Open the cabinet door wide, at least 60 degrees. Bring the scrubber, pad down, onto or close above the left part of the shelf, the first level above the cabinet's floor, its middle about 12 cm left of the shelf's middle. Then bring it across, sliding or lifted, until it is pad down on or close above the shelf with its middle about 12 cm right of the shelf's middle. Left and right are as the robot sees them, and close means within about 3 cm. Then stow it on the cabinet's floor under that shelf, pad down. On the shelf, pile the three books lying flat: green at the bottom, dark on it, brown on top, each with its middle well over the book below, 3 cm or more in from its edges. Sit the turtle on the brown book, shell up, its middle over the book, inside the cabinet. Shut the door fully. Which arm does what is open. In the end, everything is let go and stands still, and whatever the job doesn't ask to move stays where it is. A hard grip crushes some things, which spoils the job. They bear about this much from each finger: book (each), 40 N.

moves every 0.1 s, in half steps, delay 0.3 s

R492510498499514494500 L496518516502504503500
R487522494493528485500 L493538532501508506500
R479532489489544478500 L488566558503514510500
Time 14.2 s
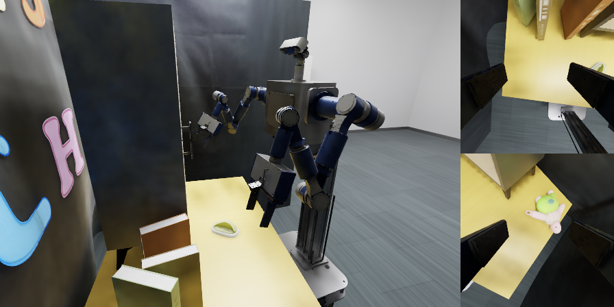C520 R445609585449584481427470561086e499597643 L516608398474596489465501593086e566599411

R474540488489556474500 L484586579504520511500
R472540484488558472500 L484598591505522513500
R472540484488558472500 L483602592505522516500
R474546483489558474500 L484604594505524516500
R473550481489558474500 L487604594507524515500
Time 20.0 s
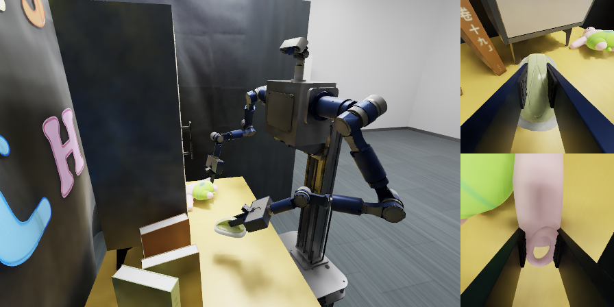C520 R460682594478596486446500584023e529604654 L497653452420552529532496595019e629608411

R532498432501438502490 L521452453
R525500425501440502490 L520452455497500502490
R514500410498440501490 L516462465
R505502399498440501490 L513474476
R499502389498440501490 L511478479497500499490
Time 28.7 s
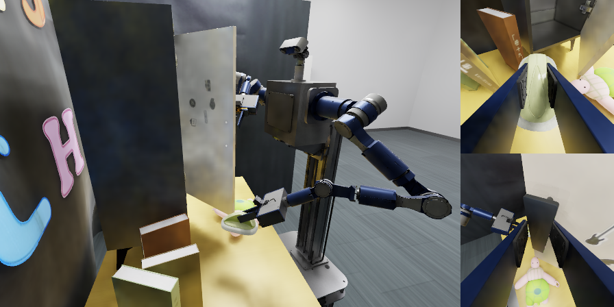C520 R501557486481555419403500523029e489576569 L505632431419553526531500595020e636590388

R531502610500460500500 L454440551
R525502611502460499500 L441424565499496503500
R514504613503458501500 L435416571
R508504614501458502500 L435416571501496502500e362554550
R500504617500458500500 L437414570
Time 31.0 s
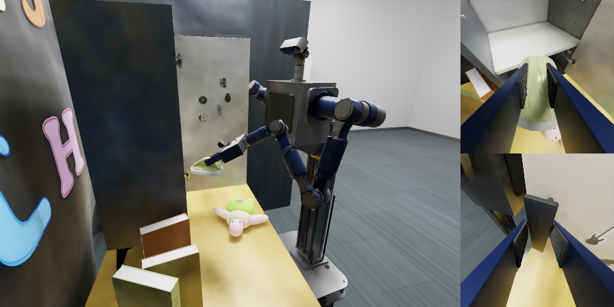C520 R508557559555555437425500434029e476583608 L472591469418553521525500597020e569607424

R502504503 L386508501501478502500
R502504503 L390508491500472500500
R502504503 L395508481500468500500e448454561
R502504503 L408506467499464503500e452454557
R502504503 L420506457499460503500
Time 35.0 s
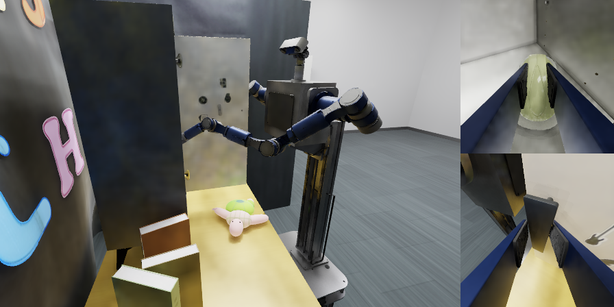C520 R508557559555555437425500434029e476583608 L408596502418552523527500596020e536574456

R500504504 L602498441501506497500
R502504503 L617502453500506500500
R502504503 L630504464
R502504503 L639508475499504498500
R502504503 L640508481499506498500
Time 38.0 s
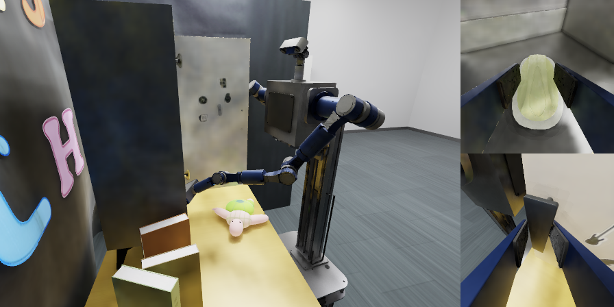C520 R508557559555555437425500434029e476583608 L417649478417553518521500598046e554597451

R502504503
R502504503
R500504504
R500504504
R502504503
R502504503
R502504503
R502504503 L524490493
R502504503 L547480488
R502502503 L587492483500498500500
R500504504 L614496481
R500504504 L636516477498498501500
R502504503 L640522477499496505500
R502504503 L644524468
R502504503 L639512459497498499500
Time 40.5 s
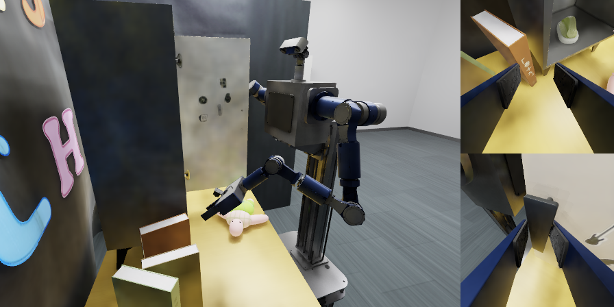C520 R508557559555555437425500434029e476583608 L474627428429569513524507597046e591605401

R502502503 L494464366499500491505
R499502503 L479490363504498500505
R499504503 L471518366509496504507e505482485
R502504503 L464526366512494509506e493492497
R502504503 L463530373513494511507
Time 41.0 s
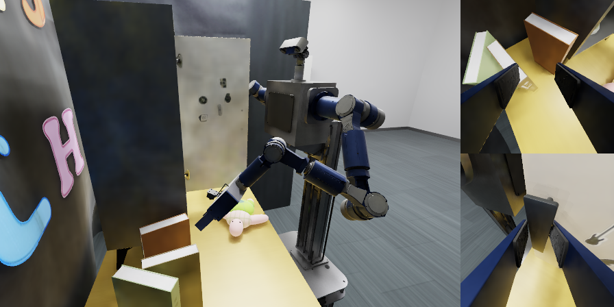C520 R508557559555555437425500434029e476583608 L474613394438577512529509595050e586584379

R502504503 L464528377512494509505
R502504503 L472518407509494507500
R502504503 L479508438506496506500
R502504503 L488504472
R502504503 L494498494
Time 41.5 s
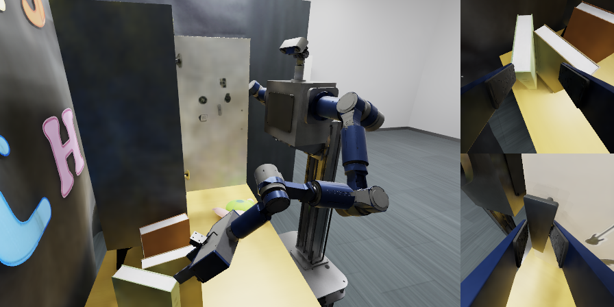C520 R508557559555555437425500434029e476583608 L466621360433572516525502597061e583579376

R500504504
R500504504
R502504503
R502504503
R502504503
R502504503
R502504503 L486516504
R502504503 L470532509
R500504504 L459546513
R500504504 L453550514
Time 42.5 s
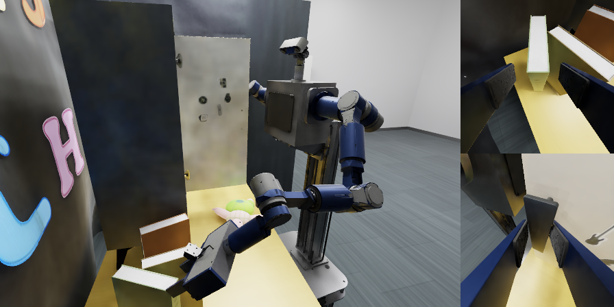C520 R508557559555555437425500434029e476583608 L464623354431571517524500597061e578577377

R502504503 L457544514
R502504503 L462536511
R502504503 L478518506501502502494
R502504503 L493502504501502502494
R502502503 L498498501500500500488
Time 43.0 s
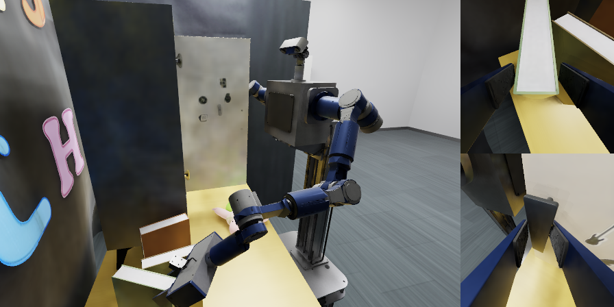C520 R508557559555555437425500434029e476583608 L454634357431571517524500597061e568576382

R500504504 L500500500499500498488
R500504504 L500500500500500500488
R502504503 L499500498500500500488
R502504503 L502502499500500500488
R502504503 L502500499500500500488
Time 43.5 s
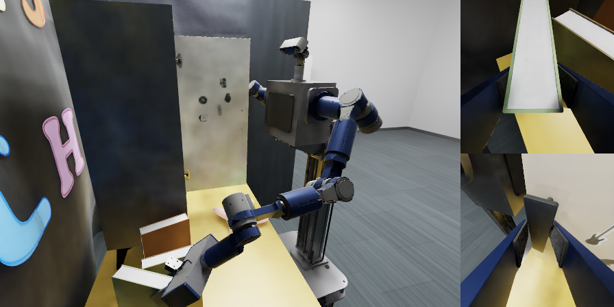C520 R508557559555555437425500434029e476583608 L451636358431570518525500597044e565575383

R502504503 L500500500500500500494
R502502503 L500500500500500500494
R502504503 L505482497500500500494
R502504503 L512464493500500500504
R502504503 L550458475495500496500
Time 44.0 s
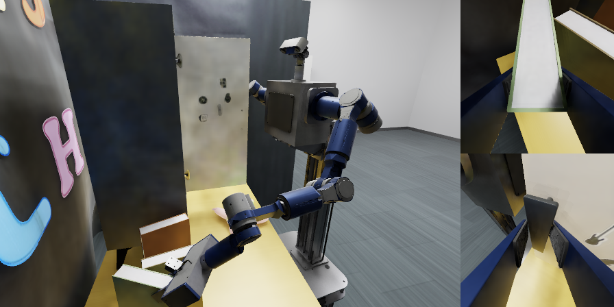C520 R508557559555555437425500434029e476583608 L451636358431570518525500597038e566575383

R500504504 L588458459493498492500
R502504503 L613462447491498489500
R502504503 L622464443491500489500
R502502503 L627462447494500490500e587494471
R502504503 L627460455496498489500e583490478
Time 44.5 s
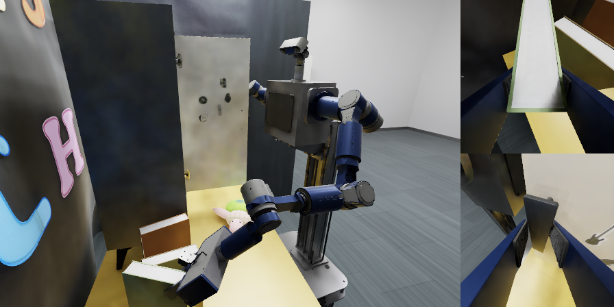C520 R508557559555555437425500434029e476583608 L465626352434573515525502597038e577576377

R500504504 L615456506516494488500
R500502504 L606454553534490487500
R502504503 L580458594549488489500
R501504502 L558462617558486491500
R502502503 L549464629560488492500
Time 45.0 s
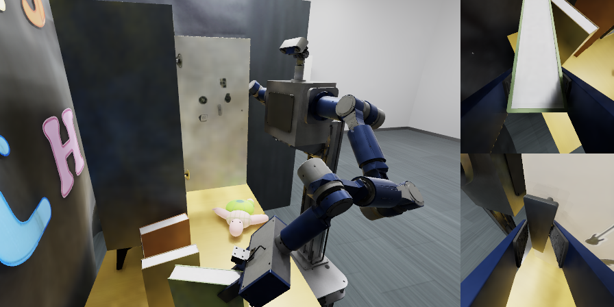C520 R508557559555555437425500434029e476583608 L496615346441579517521495598038e599574370

R502504503 L549464629559488490500e522554536
R502504503 L546464631560486492500e520566549
R502502503 L543464630560486492500
R502504503 L526472633557488494500
R502504503 L508476638555486498500
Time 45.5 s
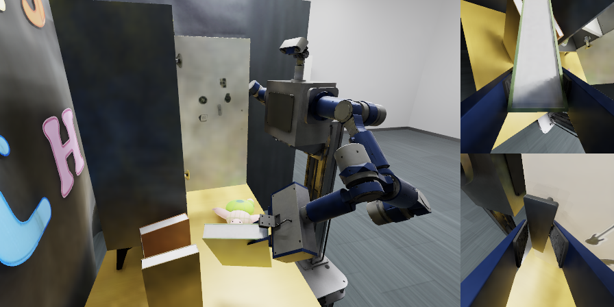C520 R508557559555555437425500434029e476583608 L511605374444569546508449586038e608580374

R502504503 L482486637549486501500e504582596
R502504503 L462494632544488504500e490578604
R500502504 L444498629538488505500
R500502504 L435502625534490506500
R502504503 L433502622535490507500
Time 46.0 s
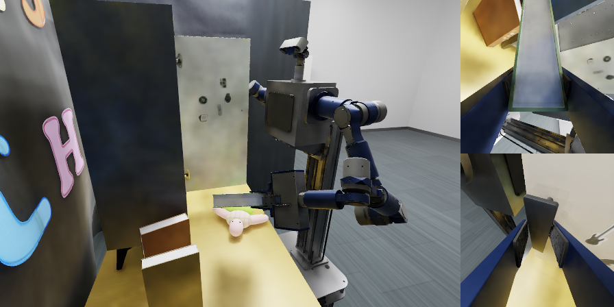C520 R508557559555555437425500434029e476583608 L513598412438538568496411546038e613601396

R502504503 L433502622535488507500e473544635
R501504502 L435502618532488507500e472534640
R502504503 L437502612531488505500
R502504503 L453502584524492504500
R502504503 L468500556515494502500
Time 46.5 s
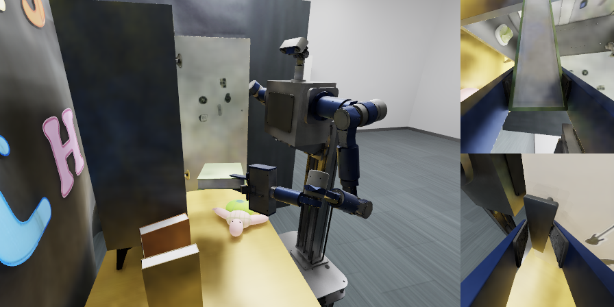C520 R508557559555555437425500434029e476583608 L496599445429513569498401516038e608614425

R502504503 L485498525507498500500
R502502503 L495498508
R500504504
R500504504
R502502503
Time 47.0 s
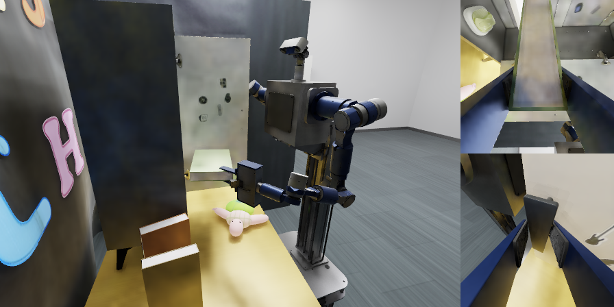C520 R508557559555555437425500434029e476583608 L487600462426501567500400501038e604616444

R502504503
R502504503
R502504503
R502504503 L474500495502502499500
R502502503 L446500488502506499500
R501502502 L411498479499512503500
R502504503 L386498473499514503500
R502504503 L378496480498502501500
R502504503 L380498490498488501500
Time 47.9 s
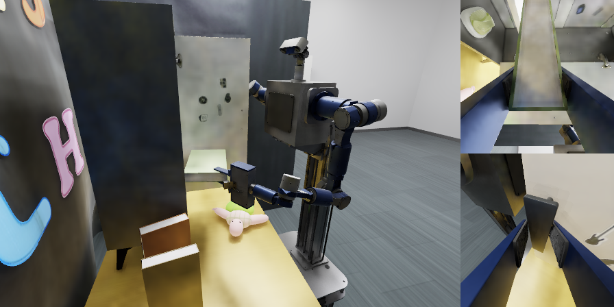C520 R508557559555555437425500434029e476583608 L479600460428500569499400500038e597615441

R500504504 L419506509501472502500e473496568
R500504504 L457510521501460502500e524510618
R502504503 L481522519502474499500
R502504503 L486526504500492500500
R502504503 L493514500500500500538
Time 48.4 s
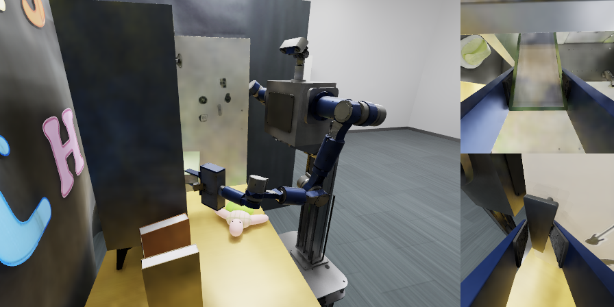C520 R508557559555555437425500434029e476583608 L452601457421500561501400501038e577611438

R502502503 L497502499502500499538
R502502503 L500500500500500500518
R502504503
R502504503
R502504503
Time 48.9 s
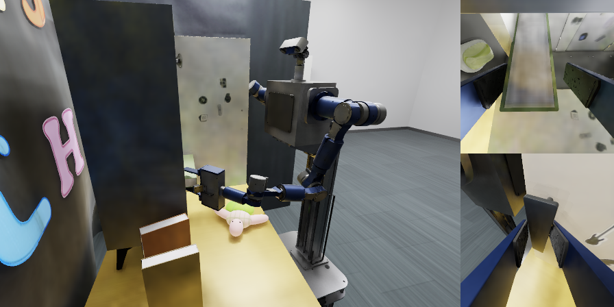C520 R508557559555555437425500434029e476583608 L450605459417500555500400499075e580612447

R499504503 L521502504
R499502503 L540502509
R502504503 L566506517
R502504503 L584506520
R502504503 L570508516
R502504503 L551506511
R502504503 L520496525
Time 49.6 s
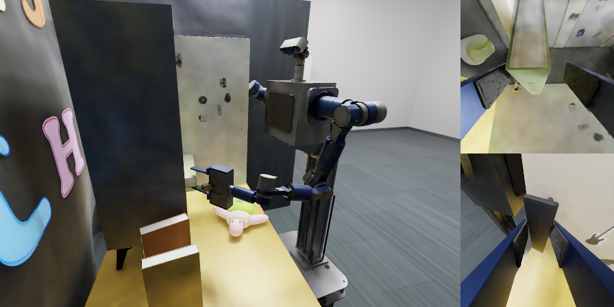C520 R508557559555555437425500434029e476583608 L458604460416499555501400500075e586613450

R502504503 L496488540
R502504503 L481476562
R500504504 L477468579
R500504504 L477464586e480472580
R502504503 L476464584e481468581
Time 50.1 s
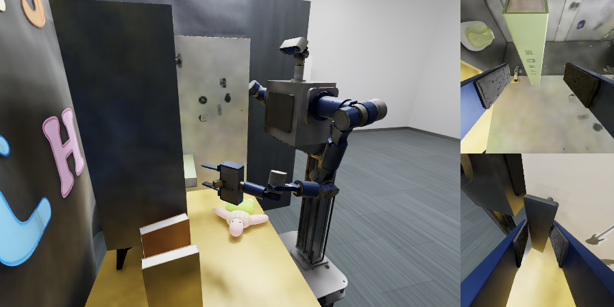C520 R508557559555555437425500434029e476583608 L467603469417500555500400500075e595613459

R502504503 L481472565
R502504503 L487480545
R502504503 L475492517
R502504503 L461498498
R500504504 L445498486
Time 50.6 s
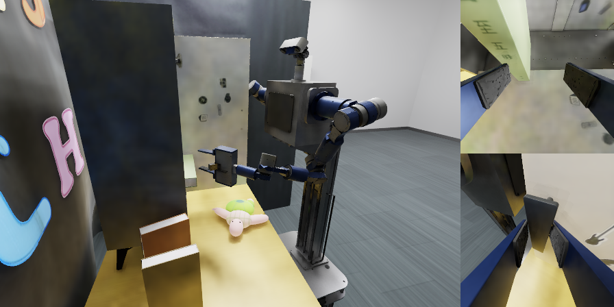C520 R508557559555555437425500434029e476583608 L462595487417499555501400500075e590607475

R500502504 L435498485
R502504503 L431496483
R502504503 L431496483
R502504503 L431496483
R502504503 L431496483
